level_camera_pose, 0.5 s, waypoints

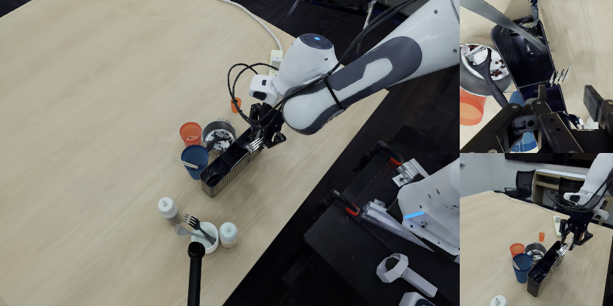R 84 753 422, -28 95 -15, 50 1 -87, 44. Camera 921, 0 89 45, 100 0 0
R521688355472595485550501413044

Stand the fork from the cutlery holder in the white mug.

R517698354472595484550500413044
